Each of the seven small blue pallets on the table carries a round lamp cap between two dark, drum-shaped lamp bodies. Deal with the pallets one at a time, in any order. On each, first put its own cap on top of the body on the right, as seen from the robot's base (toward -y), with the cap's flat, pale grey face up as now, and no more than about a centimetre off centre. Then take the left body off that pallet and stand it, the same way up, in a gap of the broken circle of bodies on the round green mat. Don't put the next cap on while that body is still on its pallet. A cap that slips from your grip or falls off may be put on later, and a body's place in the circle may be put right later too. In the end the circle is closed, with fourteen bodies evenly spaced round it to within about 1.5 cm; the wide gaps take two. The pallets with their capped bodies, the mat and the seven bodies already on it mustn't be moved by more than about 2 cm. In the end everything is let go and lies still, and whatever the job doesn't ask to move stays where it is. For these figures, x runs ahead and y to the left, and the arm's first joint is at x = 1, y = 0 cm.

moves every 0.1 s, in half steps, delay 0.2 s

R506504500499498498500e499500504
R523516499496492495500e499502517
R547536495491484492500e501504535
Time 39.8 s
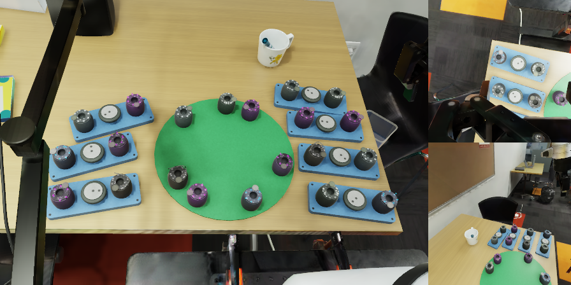C557 R604617351520595476403516482088e558505263

R573562492486472490500e507508557
R595592487480460490500e518514578
R606620481474450492500e533522597
R606644475470440498500e552532605
R593668469467432509500e574542606
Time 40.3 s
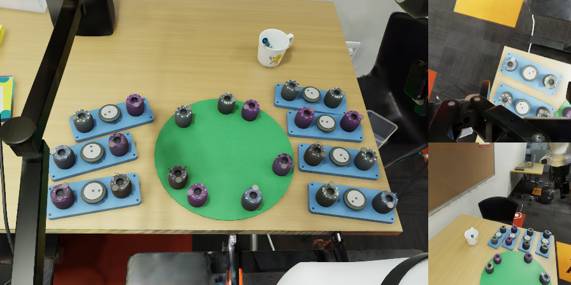C557 R616627349529591472408519465088e560507271

R571686466468426519500e598552598
R544698466475424532500e622562581
R511702471482422542500e639572561
R479694482491422549500e647578535
R450678496503424554500e649580511
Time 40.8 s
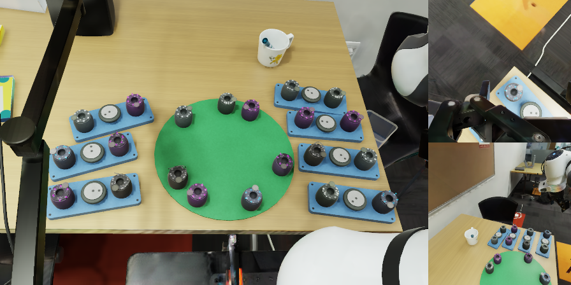C557 R629660341534589470433500426088e575515286

R426652512514430554500e645582487
R414620527524436553500e635578467
R413588538529444547500e618572456
R422558545531454540500e599564450
R437534544529464530500e577552453
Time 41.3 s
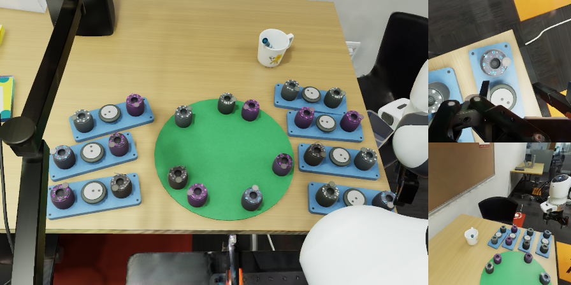C557 R617688341513598486473490404088e599528287

R455516536522476522500e553536463
R475506525515486512500e530520477
R487500517509492508500
R496496514507494502500
R500494513504496501500
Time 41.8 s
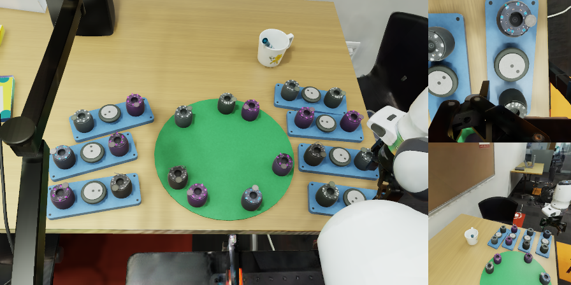C557 R609693345501600498487498401088e610535282

R501496510
R503496508
R504496505
R506498504
R503498503
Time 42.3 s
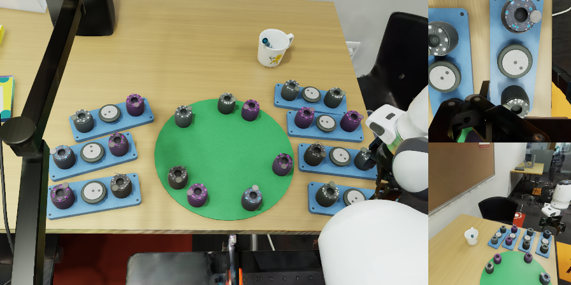C557 R608693346500600499489499401088e610535281

hold
hold
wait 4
R502532499
R503562503
R503570503
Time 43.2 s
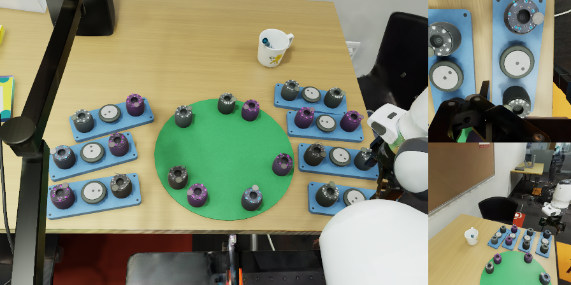C557 R609692347501600500490500401088e611537282

R500588506
R501598508
R503600509
R503598508
R503592508
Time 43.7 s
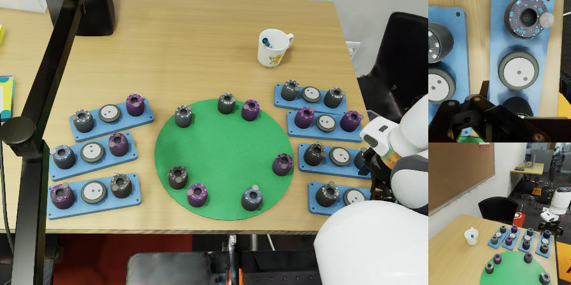C557 R609706346500600500491500400088e616546286

R503566508
R503540508
R504520507
R506506504
R505502503
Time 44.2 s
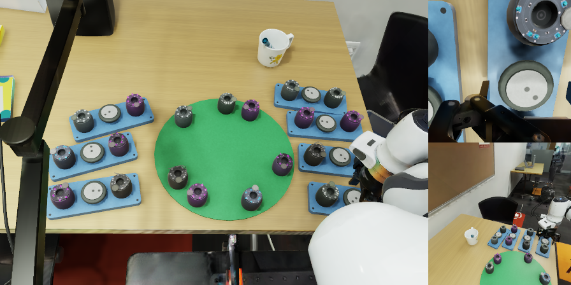C557 R609717347499600500491500400088e619556290

hold
R502500499499502498460
R502498499499500498460
R502498499499500498460
R503496497500500500460
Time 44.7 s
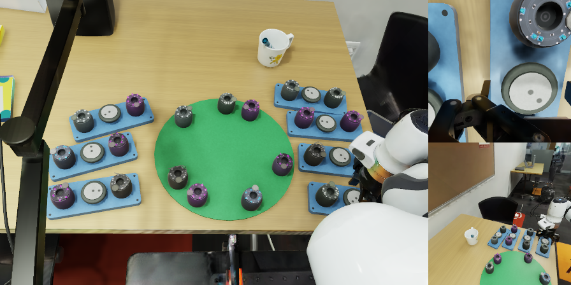C557 R609718347500600500490500401076e619557291

R503496497500500500460
R503496497500500500460
R501478496500500500460
R498460494500500500460
R496436493
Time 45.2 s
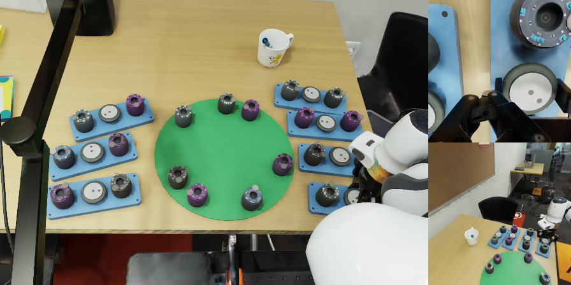C557 R610718347500600500489500401061e618555292

R490416491
R488412489
R490416484
R491436480
R492454477494498502490
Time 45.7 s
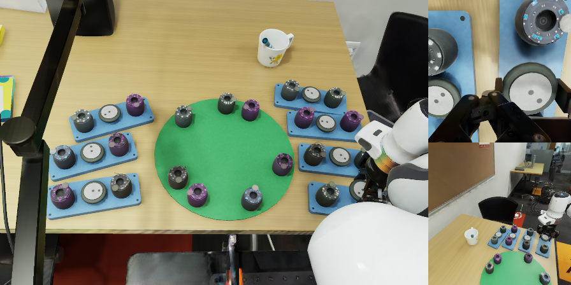C557 R610707350501600503488503401061e616549289

R492472477492498503490
R490484478492496503490
R491490480492496503490
R492494482492498503490
R494494481494498502490
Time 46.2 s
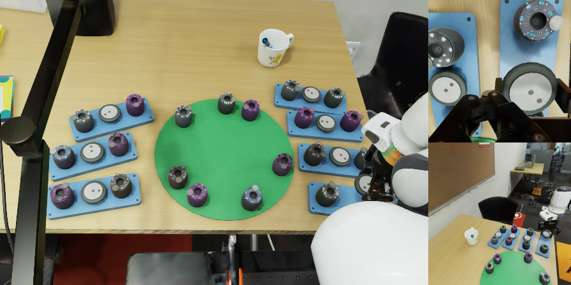C557 R610702349501600503489503401061e614543286

R494494483494498502490
R495494485
R497494491
R499496496
hold
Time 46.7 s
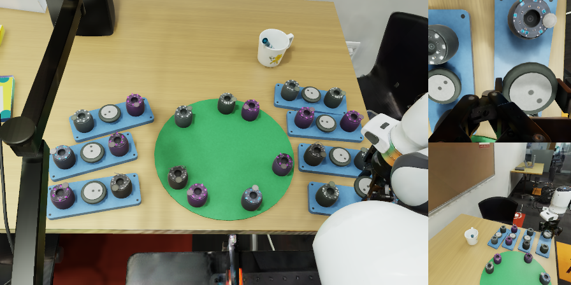C557 R609701347500600501489501401061e614543285

hold
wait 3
R531500498
R555500494
R570500493
R573504497
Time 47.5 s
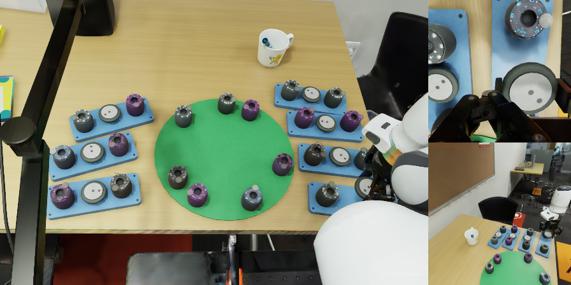C557 R611700346500600500490500401061e614542284

R563510500
R550514504
R539516508
R531520511
R521520512
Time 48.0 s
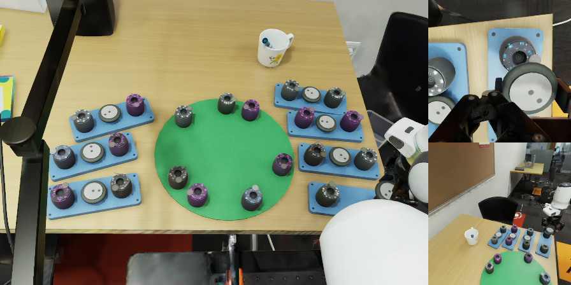C557 R622699344501600500489500401061e616542280

R517524513
R515528512
R516530511
R518534509
R518532509
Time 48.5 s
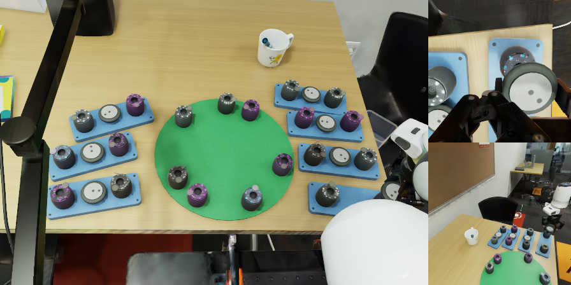C557 R625700344501600500490500401061e617543279

R515530508
R511526507
R509522508
R508520506
R508520506
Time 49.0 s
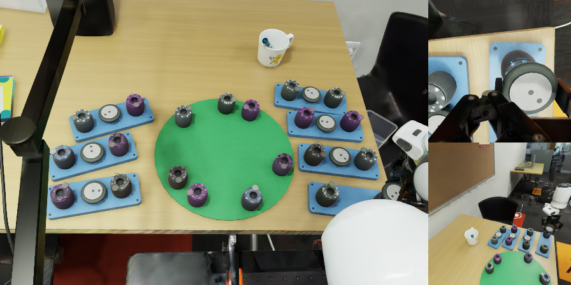C557 R626702344501600500489500401061e618545279

R508518506
R506516504
R502510506
R501504504
hold
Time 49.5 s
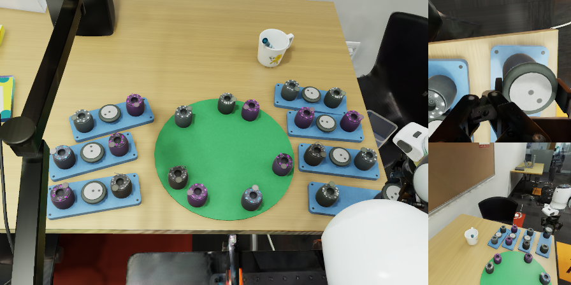C557 R627705345500600500489500401061e619547279

R500496500
R500494500
R500494500
R500494500
R500494500
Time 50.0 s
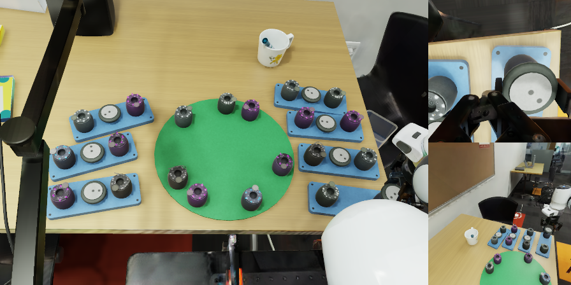C557 R627705345500600500490500401061e620548279

R500494500
R500494500
R500494500
R498496501500500500521
R497498499500500500521
R496500499500500500521
R495500497500500500516
R480492498500502500507
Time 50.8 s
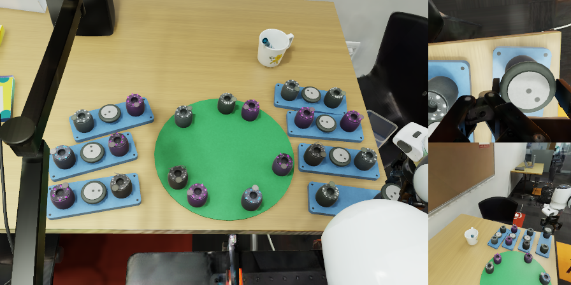C557 R628705345500600501490501401075e619548279

R463482498
R439480500500496500500
R419478504500490500500
R405482507500484500500
R399488507500480500500
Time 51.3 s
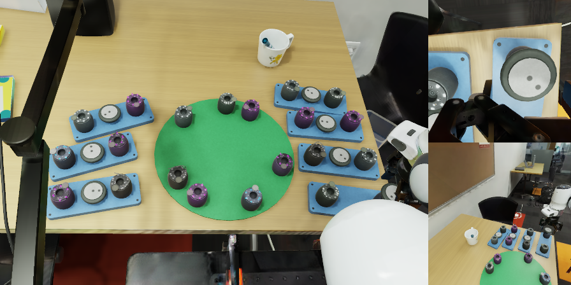C557 R622703346501600500492500400082e618546281

R403492505501480502500
R408496503501480502500
R419498504501482502500
R429498503503484501500
R440498503503486501500
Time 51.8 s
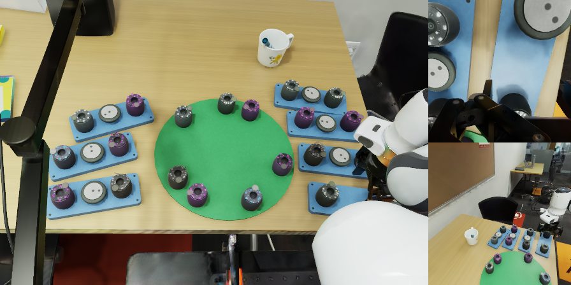C557 R604703348501600499506499400082e614544287

R453498503503490501500
R461500503503492501500
R470502504503494501500
R472502503
R473504503501496502500
